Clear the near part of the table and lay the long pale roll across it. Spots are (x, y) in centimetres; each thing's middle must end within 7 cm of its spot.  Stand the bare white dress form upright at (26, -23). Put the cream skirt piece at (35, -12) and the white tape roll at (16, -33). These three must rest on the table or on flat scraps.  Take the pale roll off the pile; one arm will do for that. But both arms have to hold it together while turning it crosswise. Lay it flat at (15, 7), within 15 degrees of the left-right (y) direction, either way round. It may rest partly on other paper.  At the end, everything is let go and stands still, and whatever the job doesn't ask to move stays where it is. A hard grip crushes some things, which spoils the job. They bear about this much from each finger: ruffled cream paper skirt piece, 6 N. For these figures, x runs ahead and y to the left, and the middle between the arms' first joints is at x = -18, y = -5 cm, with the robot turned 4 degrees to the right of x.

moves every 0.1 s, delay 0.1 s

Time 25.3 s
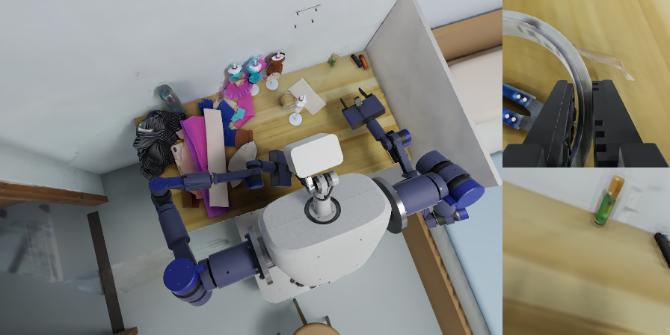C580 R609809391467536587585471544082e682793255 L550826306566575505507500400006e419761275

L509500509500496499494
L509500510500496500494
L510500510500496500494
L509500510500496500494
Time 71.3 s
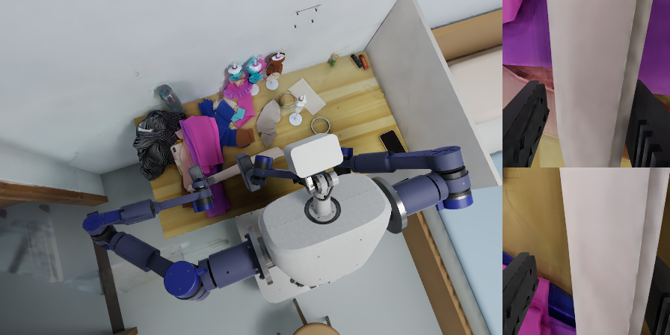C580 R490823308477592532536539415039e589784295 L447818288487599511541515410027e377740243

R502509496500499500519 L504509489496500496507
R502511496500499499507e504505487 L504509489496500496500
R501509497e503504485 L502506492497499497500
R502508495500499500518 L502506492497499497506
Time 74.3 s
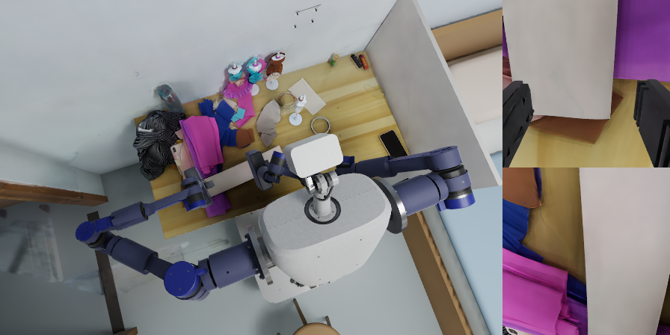C580 R500806308477592532536539415076e590786287 L449809280499600499544500410039e374738237

hold
hold
hold
hold
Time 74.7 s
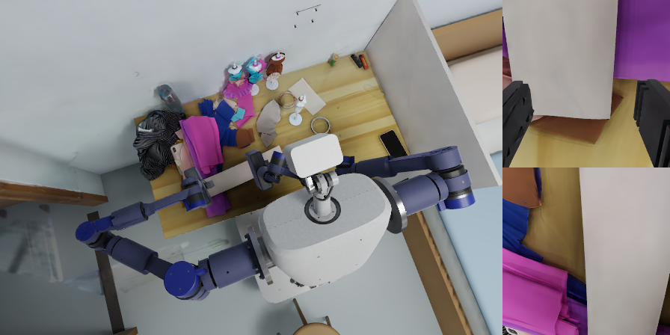C580 R500806308477592532536539415076e590786287 L449809280499600499544500410039e374738237

hold
hold
hold
hold
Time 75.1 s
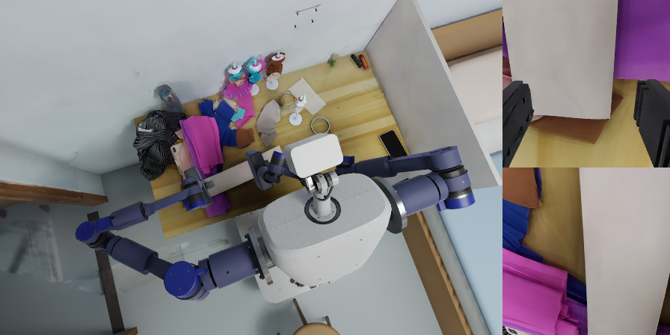C580 R500806308477592532536539415076e590786287 L449809280499600499544500410039e374738237

done
